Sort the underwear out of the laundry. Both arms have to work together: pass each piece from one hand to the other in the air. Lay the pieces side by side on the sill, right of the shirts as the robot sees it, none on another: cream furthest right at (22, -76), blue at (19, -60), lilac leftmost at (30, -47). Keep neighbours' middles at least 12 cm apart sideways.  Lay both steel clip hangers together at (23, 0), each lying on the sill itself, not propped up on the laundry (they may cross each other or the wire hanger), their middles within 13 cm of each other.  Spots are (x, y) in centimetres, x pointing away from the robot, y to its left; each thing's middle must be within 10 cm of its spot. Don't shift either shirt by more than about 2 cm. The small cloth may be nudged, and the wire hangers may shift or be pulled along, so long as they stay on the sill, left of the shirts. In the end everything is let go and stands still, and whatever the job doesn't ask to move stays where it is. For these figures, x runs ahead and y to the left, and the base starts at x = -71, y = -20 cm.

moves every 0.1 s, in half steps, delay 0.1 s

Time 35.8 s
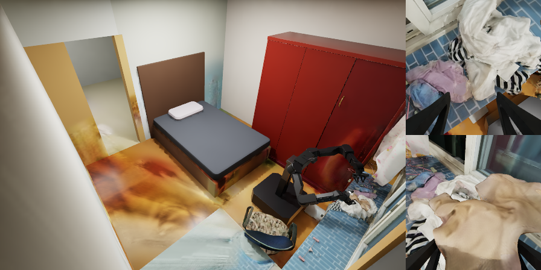C537 R863916534592539491495489401084e749931547 L914913586513578438402502482060e921881691

R437500454503518500490 L538540536493470502506
R437500454503518500490 L541554533496470502511e515540520
R437502454506518499490 L545568531499470504508e517548514
R437504454506518499490 L537572527497472507512
R437504454506518499490 L543558527493470505509
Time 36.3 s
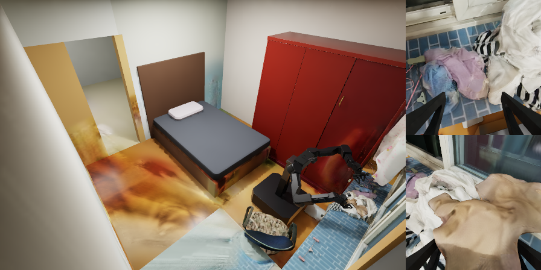C537 R848915521589539477479492403084e738931549 L926923593530574440412498453075e924887696

R437504454506518499490 L543556527495470503513
R438502455504518501490 L544562528495470503509
R440510454504518501490e463512514 L540562527495472503512
R442516451504518498490e467516515 L540560530495472506508
R445530448506520499490 L531550522496478505509
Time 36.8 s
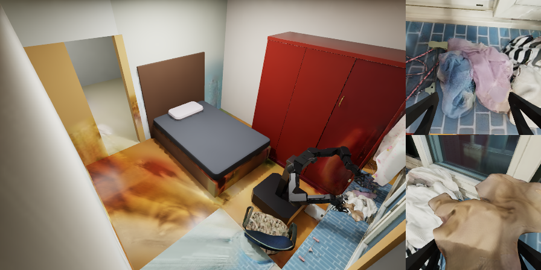C537 R835916511586539467465496406084e729932552 L938934599545570445428492431094e926895697

R441534442506522502490 L526542518497482503505
R441536442504522501490 L516528513499488504500
R443538444506520499490 L508520509500494503500
R443542444506520502490 L506512505
R441540442504520501490 L505512507
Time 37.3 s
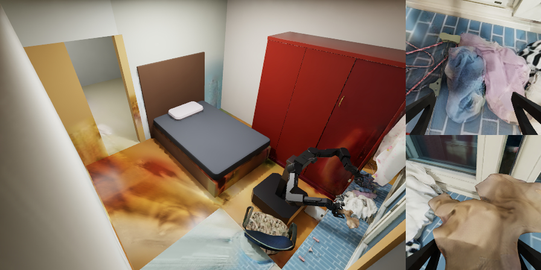C537 R824924499579541455451500413084e722934555 L941938601549570447434490426099e926899697

R443538444504520501490 L505512507
R440542444506522502490 L505512507
R441538442506522499490 L505512507
R440540444504520501490e486514512 L503510505
R438540443504520501490e487516510 L502504501
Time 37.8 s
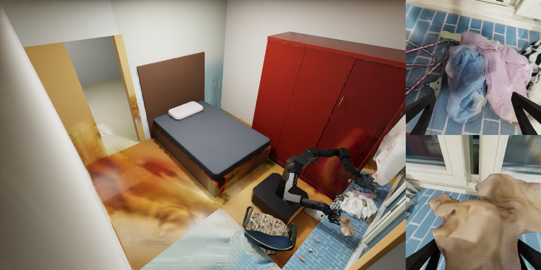C537 R812932486572542444438502422084e718935557 L941939602549570448434490425099e927900698

R441540445507520498490
R445542448507520501490
R443540446506520502490
R439538445504522501490
R437540444504522501490
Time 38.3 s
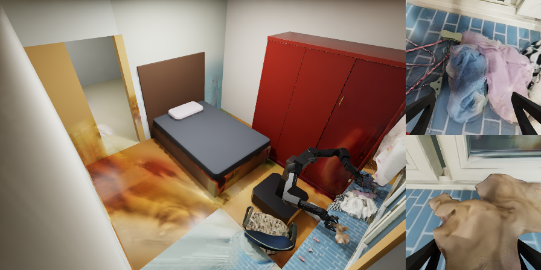C537 R802940475563544436427507432084e717937558 L941939602549570448435490425099e927900698

R440544450506520502490
R447544455506518502490
R464532474504510501490
R477536484503506500490
R484538487502506501490
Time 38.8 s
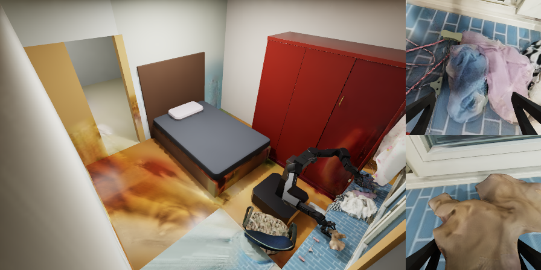C537 R793946466556545430420508441084e717937559 L941940602549570448435490425099e927900698

R485542490504506501490
R492538494
R500536500
R503532503
R505530504
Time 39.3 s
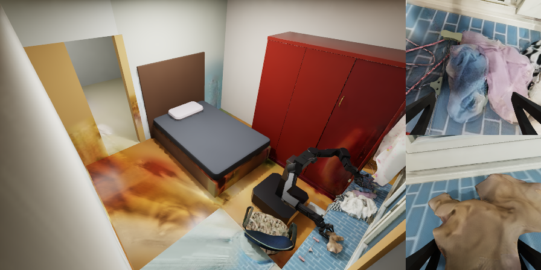C537 R790952464554546429418508443084e717939559 L941939602549570448435490425099e927900698

R506528502
R504528501
R506528502
R503526503
R503520503
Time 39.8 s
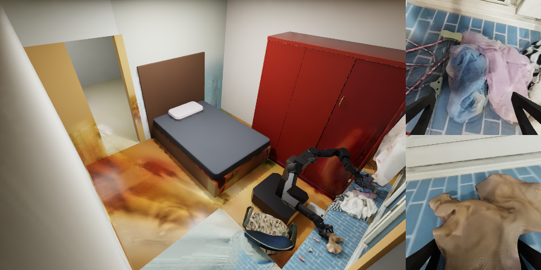C537 R790955464554546429418508443084e717940559 L941939602549570448435490425099e927900698

R503516503
R505514504
R505516504
R503512503
R502506501
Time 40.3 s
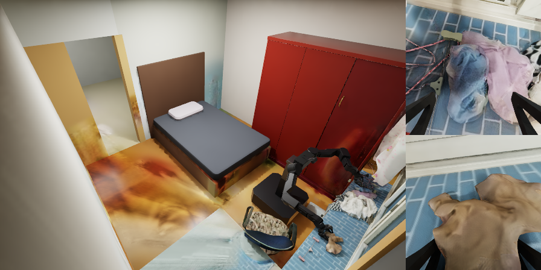C537 R791957465554546430418509443084e717940560 L941939602549570448435490425099e927900698

hold
hold
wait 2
R500500500500500500517 L504510498
R500500500500500500517 L508520496
R500500500500500500516 L516540493
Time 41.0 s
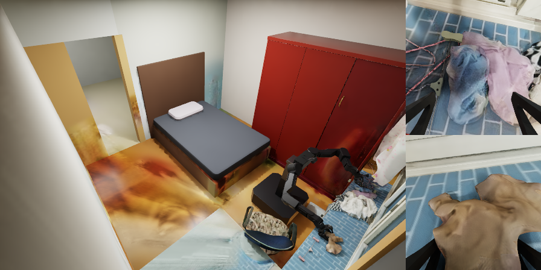C537 R791957465554546430419509443096e717940560 L942941602549570448435490425099e927901697

L522554489500502503500
L519560492
L515556497
R496494505 L505544497
R492486509 L501538496
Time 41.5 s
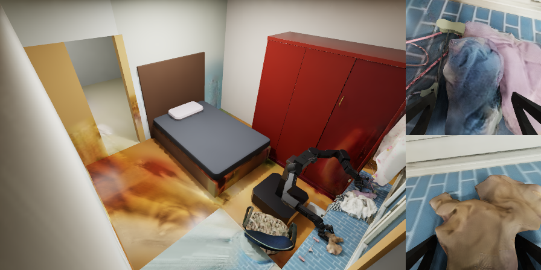C537 R791957465554546430418509443099e716940560 L947954600549570448435490425099e927908697

R482468522 L497522495
R475448531 L495512496
R469432526 L495502493
R478432518 L494502495
R489446517 L494502495
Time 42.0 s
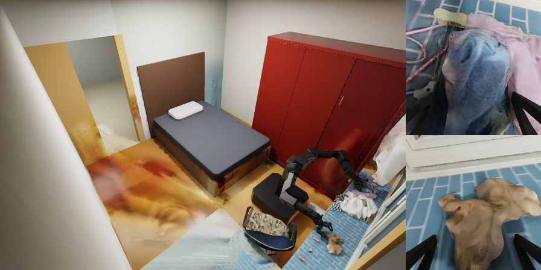C537 R786949470554547430418509443099e711938562 L947957600549570448435490425099e928910697

R492452514 L494500495
R490454510 L494502495
R489462504 L495502496
R492462504 L497502497
R495462503
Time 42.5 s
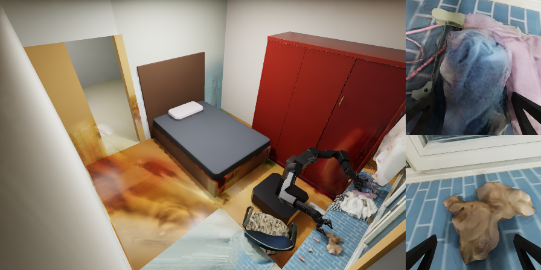C537 R786945472554548431418509443099e709936563 L947957600549570448435490425099e928910696

R492456504
R490454502
R492454504
R493458502
R493464502
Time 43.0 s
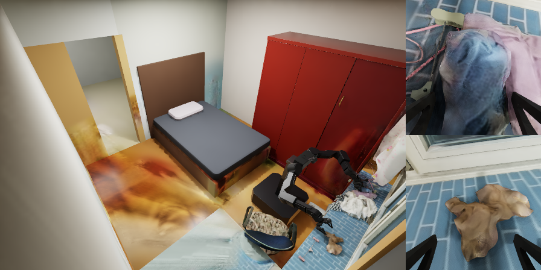C537 R785942472554548431418509443099e709935563 L946957600548570448434490425099e928910696

R492470501
R494472501
R494472501
R494472501
R494480501
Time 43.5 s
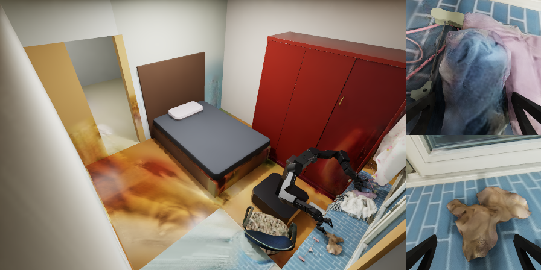C537 R785939473554547430419509443099e708934563 L946957600548570448434490425099e928910696

R497490500
R502496501
hold
hold
hold
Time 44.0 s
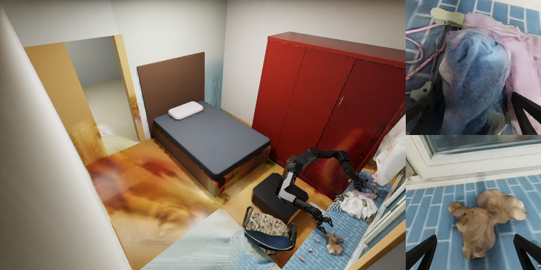C537 R784938473554547430419509443099e708933563 L946957600548570448434490425099e928910696

hold
L500500500500500500460
L500500500500500500460
L500500500500500500460
L500500500500500500460
L500500500501500498460
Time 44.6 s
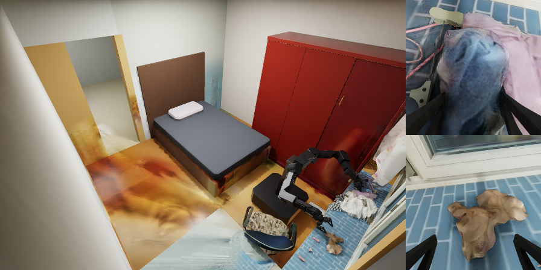C537 R784938473554546430419509443099e708933563 L946957600548570448434490425069e928910696

L500500500501500498460
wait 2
R505496504499496502500 L500488500
R511492509496492502500 L500482500498502499490
R521482519493484502500 L501458498498506496490
R531476528492478504500 L504440501498506496490
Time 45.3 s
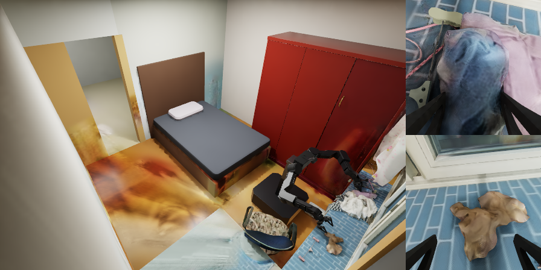C537 R787936475558546433422507438099e708932563 L945955599546572448433490427069e927908697

R538466533490472502500 L501424498496510492490
R542462537489468504500 L497426500496514492490
R541466535489470507500 L487438500499522492490
R542468534491472505500 L479442494499528489490
R544470535492470504500 L475448493497530487490
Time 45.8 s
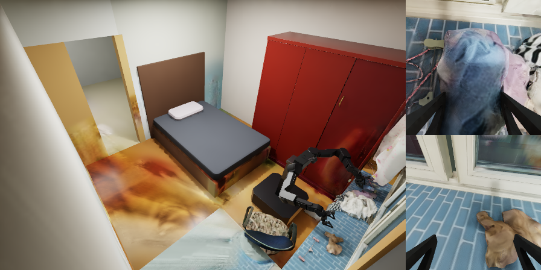C537 R798923486575541448445495417099e709930561 L940938595538567437418493443069e927901700

R550472537492468504500 L473452491497532487490e498494524
R553474533493470502500 L472454493497532487490e498496524
R558476534493468502500 L472450490495532491490
R558476534493468502500 L473450491496532489490
R555474531493470502500 L479440488494530488490
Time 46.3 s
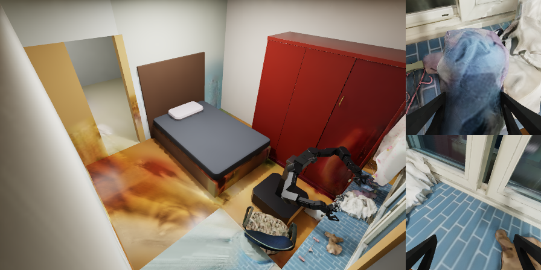C537 R807914495585540465469485406099e714927558 L930931591522565427404500471069e926898703

R556478532493470502500 L486440489494528488490
R559480535495470503500e558502472 L484442487494530488490
R564486536495470503500e560504474 L479448481494530488490
R567486538494470501500 L479454475494528488490
R564490539493474502500 L468466466494532488490e501502473
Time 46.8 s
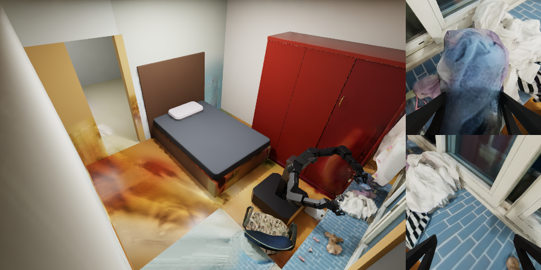C537 R820907506590541486496475403099e725926552 L922921587504562422400509502069e926895702

R565498540495476503500 L463472463494532488490e500506464
R569504545496472505500 L465482461496532492490
R569500548495472503500 L466496460499532492490
R569498542495474503500 L467492458496530492490
R566500546495474503500 L466490460498530490490
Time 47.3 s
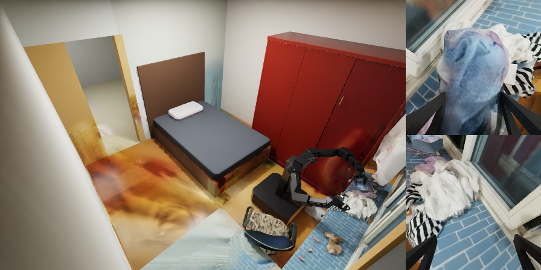C537 R833905517590543503519468407099e736923548 L910917578483561422408519535069e925894692

R567500544495474503500 L467488461498530490490
R568500547493472505500 L467484458496530492490
R569496545495474506500 L467482458498530490490
R569496545496474505500 L468478456496530489490e484498433
R568500547495474503500 L468472456495530491490e480496432
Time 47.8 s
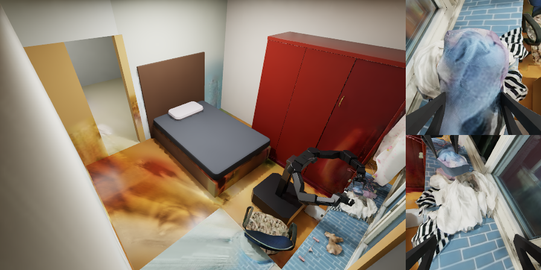C537 R848902530585547522543461418099e752917546 L896915568463563432429528565069e922893675

R569502545495474506500 L467474455495530493490
R563500543495474506500 L480492461498522493490
R556498535496480505500 L488486470495514496490
R546502526497486503500 L495482481495510496490
R529506515500492503500 L502482488
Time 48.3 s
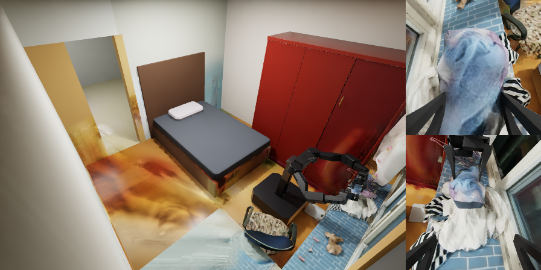C537 R858900539579551534557458429099e763912545 L889915562453564440444531577069e918892664

R529506515500492503500 L502484491
R527506517497490503500 L501484496497500497490
R532504521499490504500e530478504 L500484497498502496490
R529504518500492503500e525478504 L499484494
R524506512497494503500 L499486494497502497490
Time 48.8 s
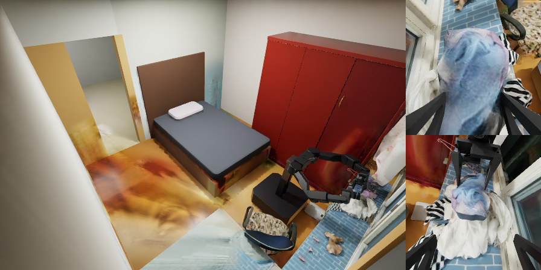C537 R861899542577552538562458433099e768908546 L889914560452565440446532578069e916891661

R521510509 L501488498
R524508514500494503500 L504488498
R523508516499494504500 L503486500
R523506513500494503500 L503486500
R518506512 L503488500
